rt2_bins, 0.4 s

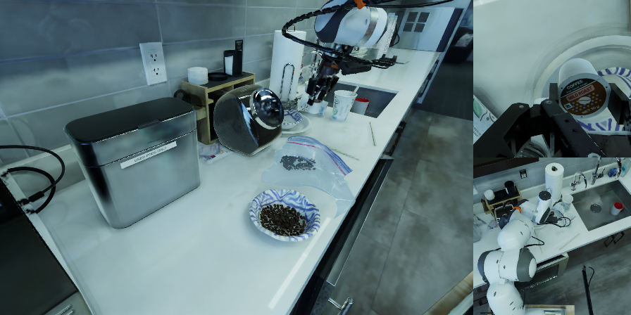R 693 -72 118, 20 6 -98, -15 99 3, 50. Camera 81 566 402, 75 -38 -54, -44 -90 1

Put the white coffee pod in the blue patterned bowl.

0 163 159 122 127 128 115 227
